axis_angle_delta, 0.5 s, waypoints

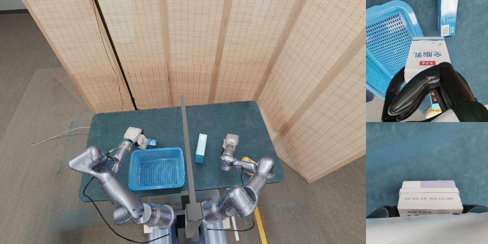R 449 -339 78, 10 18 -98, 95 -31 4, 60, tips -22 88 125, -34 138 136, -35 78 86, -47 79 69, -62 78 62. L 443 255 246, 2 -37 -93, 94 -31 14, 61, tips 23 88 123, 39 138 134, 37 79 83, 48 81 66, 63 81 57. Camera -137 18 1277, 56 -3 -83, -7 -100 -1

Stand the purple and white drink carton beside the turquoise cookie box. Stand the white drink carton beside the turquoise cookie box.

right position: -1.2 7.4 0.8; rotation: 0.96 -0.27 0.06 28.8; gripper: 1.5; thumb: 0.0 0.0 0.0; index: 0.0 0.0 0.0
left position: 1.8 -20.9 1.1; rotation: 0.72 0.62 0.31 6.5; gripper: 1.4; thumb: 0.0 0.0 0.0
